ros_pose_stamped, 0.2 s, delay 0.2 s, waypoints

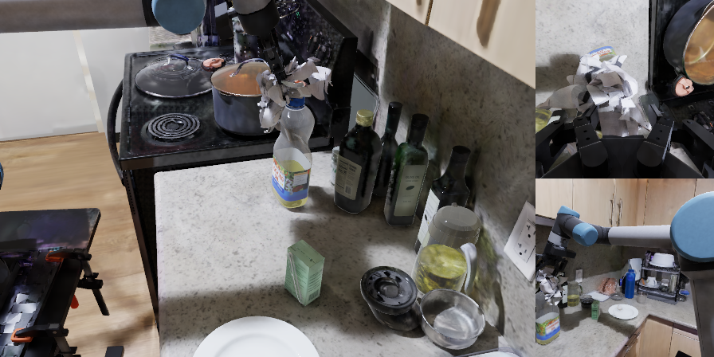R 681 206 335, 35 18 -92, -3 98 18, 64. Camera 578 -691 719, 7 80 -60, 100 -9 0
pose: {position: {x: 0.6810, y: 0.2061, z: 0.3353}, orientation: {x: 0.001, y: 0.980, z: 0.093, w: 0.176}}
gripper: {position: 0.0641}

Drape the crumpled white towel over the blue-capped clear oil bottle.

pose: {position: {x: 0.6852, y: 0.2077, z: 0.3333}, orientation: {x: -0.001, y: 0.976, z: 0.096, w: 0.195}}
gripper: {position: 0.0637}
